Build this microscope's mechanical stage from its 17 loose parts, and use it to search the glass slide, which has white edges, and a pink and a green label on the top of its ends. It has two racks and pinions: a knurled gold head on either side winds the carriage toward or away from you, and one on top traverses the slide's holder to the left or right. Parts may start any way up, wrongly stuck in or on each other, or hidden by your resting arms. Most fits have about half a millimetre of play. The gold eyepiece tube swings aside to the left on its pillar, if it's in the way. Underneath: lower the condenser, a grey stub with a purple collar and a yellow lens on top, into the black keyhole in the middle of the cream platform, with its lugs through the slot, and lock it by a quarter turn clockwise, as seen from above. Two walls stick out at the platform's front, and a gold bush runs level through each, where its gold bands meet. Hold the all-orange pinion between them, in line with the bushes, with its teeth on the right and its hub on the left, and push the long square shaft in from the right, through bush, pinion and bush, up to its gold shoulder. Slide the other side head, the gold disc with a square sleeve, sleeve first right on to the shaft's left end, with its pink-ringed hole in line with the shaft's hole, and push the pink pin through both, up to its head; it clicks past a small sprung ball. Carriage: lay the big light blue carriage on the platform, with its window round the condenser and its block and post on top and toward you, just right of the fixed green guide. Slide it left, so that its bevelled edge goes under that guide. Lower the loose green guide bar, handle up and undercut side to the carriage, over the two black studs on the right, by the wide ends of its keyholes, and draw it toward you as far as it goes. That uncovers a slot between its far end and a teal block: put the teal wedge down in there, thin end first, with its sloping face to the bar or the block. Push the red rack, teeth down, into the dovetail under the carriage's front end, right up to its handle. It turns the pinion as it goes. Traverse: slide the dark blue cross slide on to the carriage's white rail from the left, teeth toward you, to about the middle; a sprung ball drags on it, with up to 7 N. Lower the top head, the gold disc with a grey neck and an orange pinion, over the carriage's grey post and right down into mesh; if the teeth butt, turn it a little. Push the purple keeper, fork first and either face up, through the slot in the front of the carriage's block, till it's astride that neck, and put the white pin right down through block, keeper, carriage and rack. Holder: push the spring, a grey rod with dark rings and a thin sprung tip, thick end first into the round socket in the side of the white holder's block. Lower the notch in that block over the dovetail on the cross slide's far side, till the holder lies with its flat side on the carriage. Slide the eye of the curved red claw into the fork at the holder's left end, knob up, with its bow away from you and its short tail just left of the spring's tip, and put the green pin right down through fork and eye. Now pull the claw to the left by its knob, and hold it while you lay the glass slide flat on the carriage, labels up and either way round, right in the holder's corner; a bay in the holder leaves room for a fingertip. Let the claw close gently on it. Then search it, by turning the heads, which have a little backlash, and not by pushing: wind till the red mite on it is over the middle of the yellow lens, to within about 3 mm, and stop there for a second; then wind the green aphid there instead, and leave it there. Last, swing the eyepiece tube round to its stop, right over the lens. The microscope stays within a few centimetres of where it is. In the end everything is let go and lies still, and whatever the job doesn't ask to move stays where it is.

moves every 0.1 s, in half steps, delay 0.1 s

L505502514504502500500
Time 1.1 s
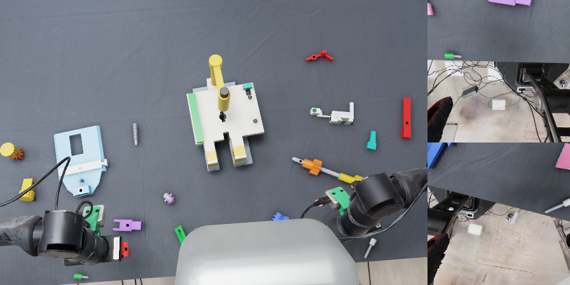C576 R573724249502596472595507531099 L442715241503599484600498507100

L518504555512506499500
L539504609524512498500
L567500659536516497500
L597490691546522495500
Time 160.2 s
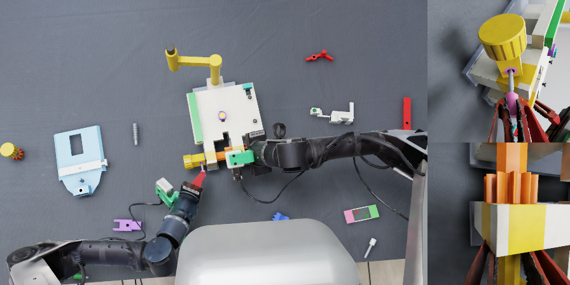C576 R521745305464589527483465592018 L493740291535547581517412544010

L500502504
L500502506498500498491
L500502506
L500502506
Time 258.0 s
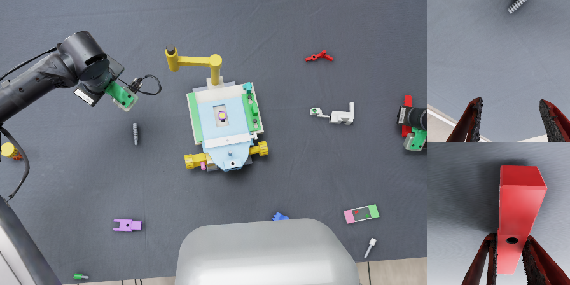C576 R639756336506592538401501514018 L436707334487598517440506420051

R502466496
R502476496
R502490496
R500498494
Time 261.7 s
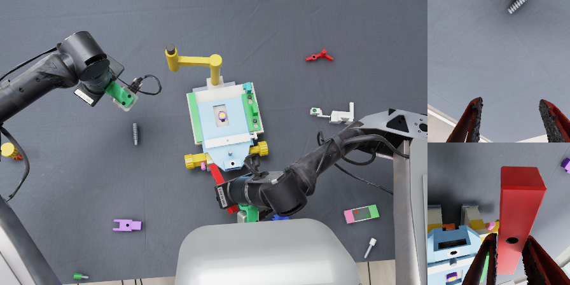C576 R505719278454588514415462463018 L436707334487598517440506420051

hold
L500502498500502498500
L507508492505506492500
L515518483507514484500
L518524469510518477500
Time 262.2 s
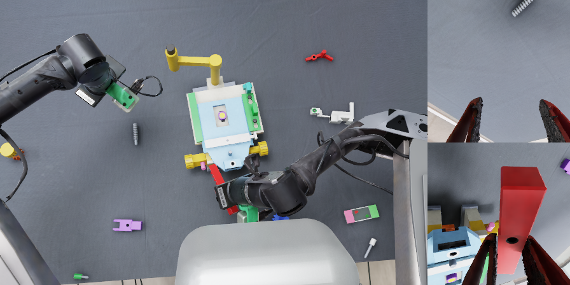C576 R504719278454588514416462463018 L438708334491598520437511423051

L523528452512522469500
L529524436515526463500
L534516418515526461500
L541506401515526457500
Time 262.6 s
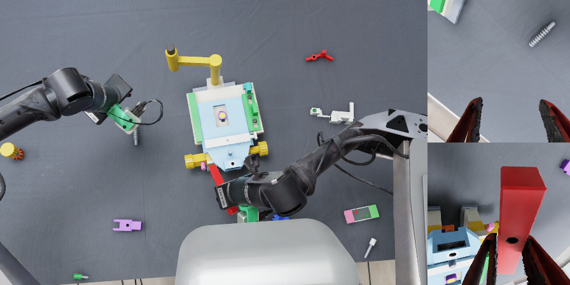C576 R504719278454588514416462462018 L446711325518593531429534438051

L548490387515526455500
L547476379515522455500
L547462377515520455500
L545454379513518459500
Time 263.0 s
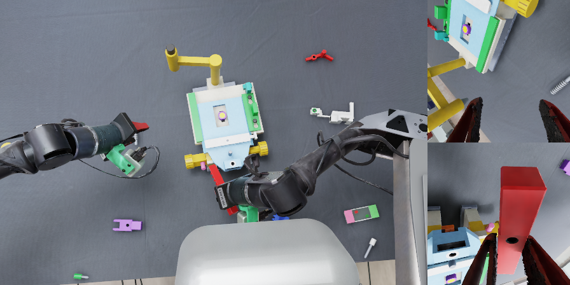C576 R504719278454588514416462462018 L459707304553577534435563459051

L540452386511512463500
L533454404510510469500
L523464425508506476500
L509478455503502486500
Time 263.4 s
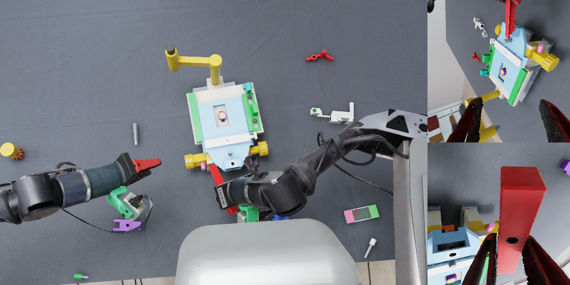C576 R504719278454588514416462462018 L469696282575557534450582472051

L502492478
L498500494
hold
hold
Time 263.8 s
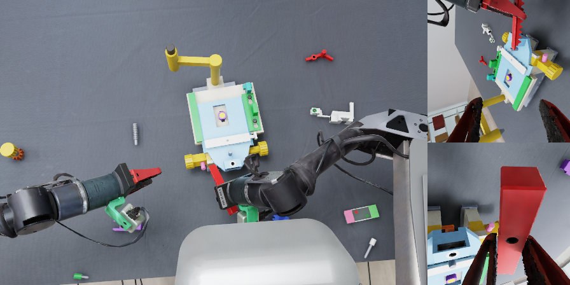C576 R504719278454588514416462462018 L470695280576555534452583473051

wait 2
L504504498
L510514497
L520526495500504500500
L533538488500506498500
L545548485498506496500
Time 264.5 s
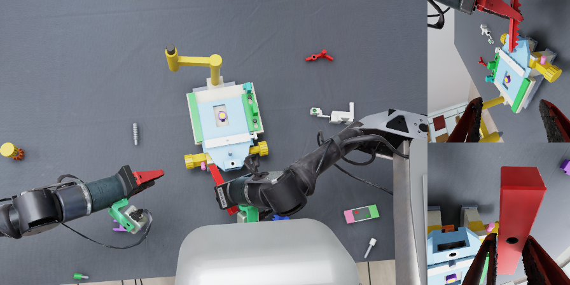C576 R504719278454588514416462462018 L472699280577554534452584474051

L556554476498508494500
L564554466499510490500
L571552459497510488500
L573548453495510486500
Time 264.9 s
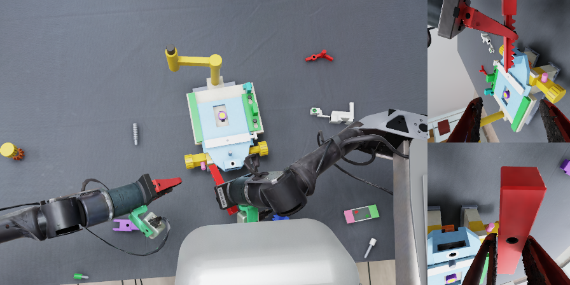C576 R504719278454588514416462462018 L480707277580551532455586476051

L576540449497512484500
L572530449497510482500
L566522448495508482500
L555516454495508484500
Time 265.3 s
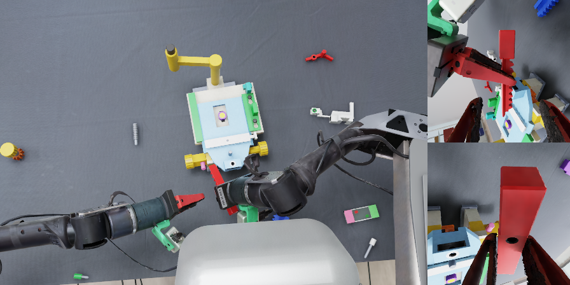C576 R504719278454588514416462462018 L493714269586542528463590479051

L543510463497506488500
L528506478499502492500
L515502487
L506500494
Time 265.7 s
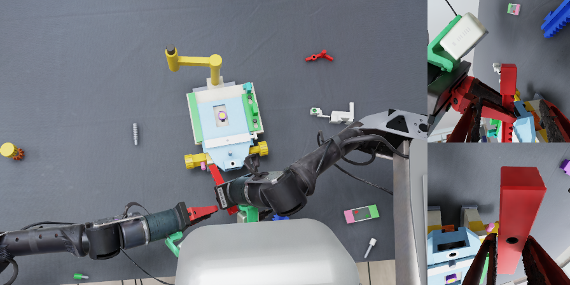C576 R504719278454588514416462462018 L500715263590536525469593479051

hold
hold
hold
L510504503498500500481
L516506503498500500481
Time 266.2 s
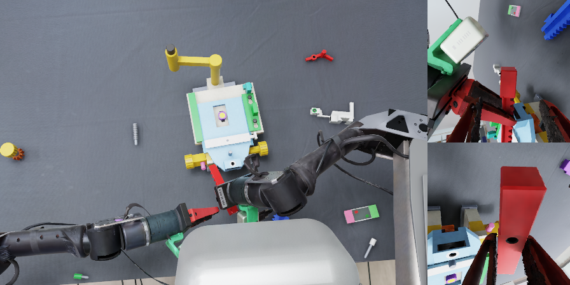C576 R504719278454588514416462462018 L500715263590536525469593478046

L520508505500500500489
L518510507
L514512507
L514510507
